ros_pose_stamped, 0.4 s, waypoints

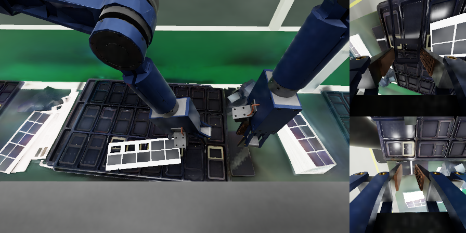R 204 -163 158, 1 0 -100, 100 -10 1, 25. L 221 -49 109, 7 -36 -93, 15 93 -35, 48. Base. Head 0 57. Camera 22 2 533, 55 1 -84, 0 -100 -1
right_pose: {position: {x: 0.2043, y: -0.1632, z: 0.1578}, orientation: {x: 0.741, y: 0.672, z: 0.003, w: 0.001}}
right_gripper: {position: 0.0250}
left_pose: {position: {x: 0.2213, y: -0.0488, z: 0.1089}, orientation: {x: 0.066, y: 0.980, z: -0.181, w: 0.049}}
left_gripper: {position: 0.0478}
base: {forward: 0.0000, left: 0.0000, turn_left: 0.000}
head: {pan: 0.001, tilt: 1.001}

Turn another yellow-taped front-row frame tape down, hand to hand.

right_pose: {position: {x: 0.1998, y: -0.1770, z: 0.1402}, orientation: {x: 0.741, y: 0.672, z: 0.003, w: 0.001}}
right_gripper: {position: 0.0264}
left_pose: {position: {x: 0.2166, y: -0.0540, z: 0.0909}, orientation: {x: 0.061, y: 0.992, z: -0.088, w: 0.073}}
left_gripper: {position: 0.0428}
base: {forward: 0.0000, left: -0.0001, turn_left: 0.000}
